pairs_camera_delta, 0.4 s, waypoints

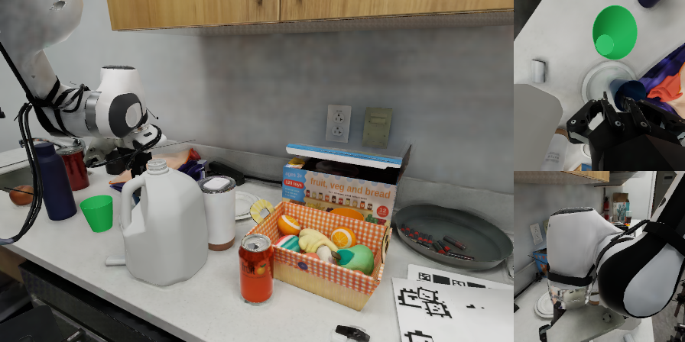R -310 69 825, -4 85 52, -27 -51 81, 32. Camera 448, -1 -93 -38

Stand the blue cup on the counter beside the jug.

position x=+0 y=+0 z=+1 rotation rx=+0.1 ry=+0.0 rz=+0.1 grip=-32
